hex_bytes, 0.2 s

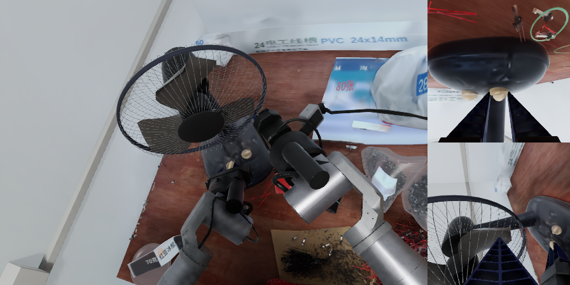R -170 711 459, -41 35 84, 15 94 -32, 0. L -303 916 443, -14 70 70, -98 0 -19, 29. Camera 984, -32 82 48, 93 36 0

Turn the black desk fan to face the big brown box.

7FF7FA8137FE7D97F2FFF81E8027D580880280DFFF
